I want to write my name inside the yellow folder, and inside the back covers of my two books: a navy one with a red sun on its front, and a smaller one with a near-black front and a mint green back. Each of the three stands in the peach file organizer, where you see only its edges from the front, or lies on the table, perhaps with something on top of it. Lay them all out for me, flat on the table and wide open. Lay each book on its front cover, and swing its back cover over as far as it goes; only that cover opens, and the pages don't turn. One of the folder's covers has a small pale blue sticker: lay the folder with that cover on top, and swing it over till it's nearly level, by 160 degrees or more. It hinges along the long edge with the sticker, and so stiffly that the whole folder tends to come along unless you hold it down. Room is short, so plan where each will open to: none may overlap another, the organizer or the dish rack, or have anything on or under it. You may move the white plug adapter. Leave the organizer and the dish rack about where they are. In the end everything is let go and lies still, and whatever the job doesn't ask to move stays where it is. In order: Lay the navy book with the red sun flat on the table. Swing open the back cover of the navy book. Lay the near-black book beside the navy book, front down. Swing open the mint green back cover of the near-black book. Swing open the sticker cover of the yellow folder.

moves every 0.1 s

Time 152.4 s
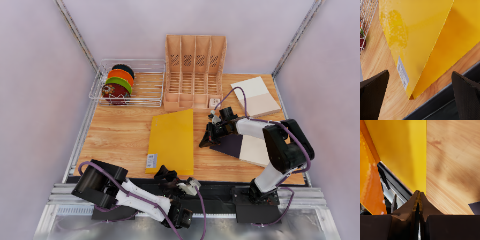C560 R519704334425566500566575497000 L484695300518540590551574457083

R468515509501501497500 L502499520
R468510511 L506498517500501496500
R472507511 L506498515501501497500
R480508510 L506497515501501497500
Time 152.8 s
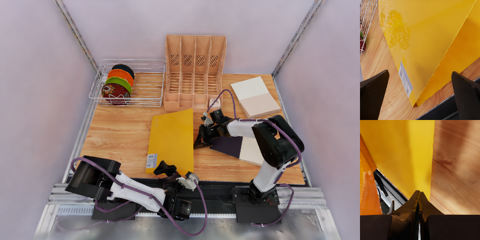C560 R511709334426568500568573496000 L484696304518541589550574456083

R486509508 L505497515501501496500
R490509506 L504496515501501496500
R492507504 L505495511501501496500
R495509500 L505496510501501496500
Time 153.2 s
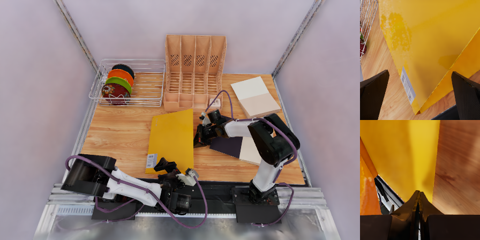C560 R509710336426567502567574497000 L484696308519541589549575455083

R496510498 L505496510501500496500
R498513496 L503497511501500496500
R498515494 L503496512501499495500
R499513494 L503496510500500495500
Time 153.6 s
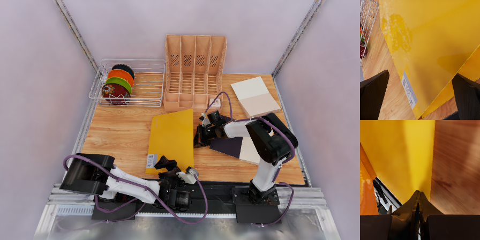C560 R509712336425567503566575497000 L484696310519540589549575455083

R498510495 L503496507500499495500
R499509495 L504496504500499495500
R499509494498498498500 L504497503500499495500
R500509494498498498500 L503497503500499495500
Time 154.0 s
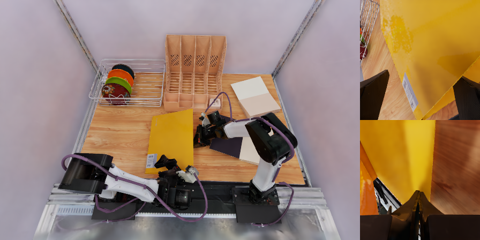C560 R508712337425566504566575497000 L484696311520540589549575456083

R500509494498498498500 L503497503500499495500
R500509494498499498500 L502497502500499496500
R500509494498499497500 L501497502
R501508494498499497500 L500498501
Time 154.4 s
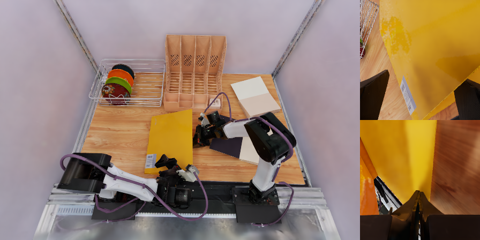C560 R507712336424565503565576498000 L485695311521540589552573456083

R503508495498500496500
R504508495498500496500
R504508495497500496500
R504508495498500496500
R504508495498500496500 L499490501499498500500
R505508495498500496500 L498481503499496499500
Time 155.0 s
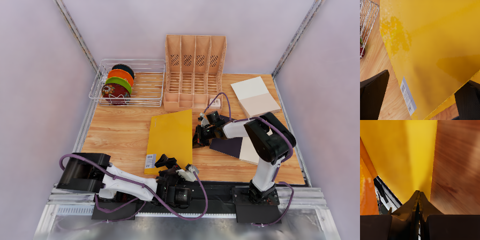C560 R507712336424565502565576498000 L484695312520540590552573456083

R504508495498500496500 L497472504498493497500
R505508495497500496500 L499466504496492495500
R505508495497500496500 L496462505493489489500
R505508495497500496500 L490461506490486485500
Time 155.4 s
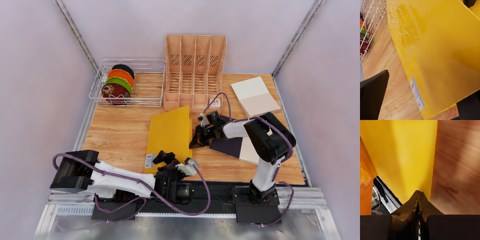C560 R507712336424564502564576499000 L483686314515541590559569458083

R505508495497500496500 L485462506487484482500
R505508495497500496500 L483465505485484482500
R505508495497500496500 L479468505483484483500
R506508495497500496500 L476471505482484483500
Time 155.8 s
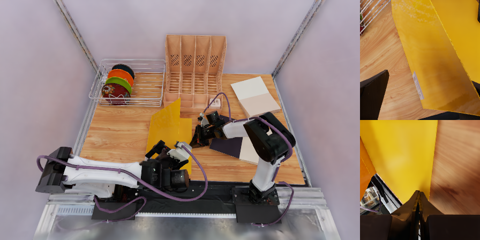C560 R507712336423564502564577499000 L478674317510549587577551462083

R506508495497500496500 L470471508481484484500
R506508495497500496500 L466471508480485484500
R506507495497501496500 L462472509479486485500
R506507495497501496500 L463473508478487485500
